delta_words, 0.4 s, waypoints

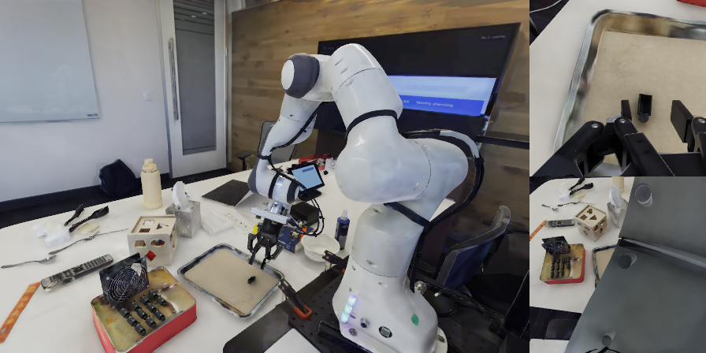R 6 598 737, -34 70 -62, -89 -2 46, 42. Camera 664, 2 35 94, 100 -6 0

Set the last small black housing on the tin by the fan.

R right 4 down 19 away 6 tipnear 7 cw 7 tipleft 3 close 1
